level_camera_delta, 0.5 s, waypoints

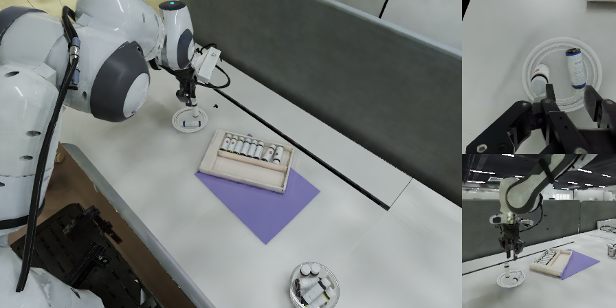R -141 716 797, 3 100 7, -27 7 -96, 32. Camera 833, 0 79 61, 100 0 0

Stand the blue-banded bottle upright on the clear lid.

R477498486484483430501
